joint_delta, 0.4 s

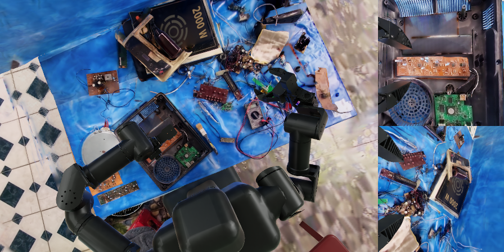R joints 17 -16 -44 -132 11 53 75, 358 -445 205, 75 30 -59, 37 -93 -1, 94. L joints -84 27 -99 -108 92 81 16, 326 79 82, 0 1 -100, -99 -16 0, 64. Camera 245 -57 1401, 7 -4 -100, -49 -87 0

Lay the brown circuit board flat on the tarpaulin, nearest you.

L489429450575550439537499
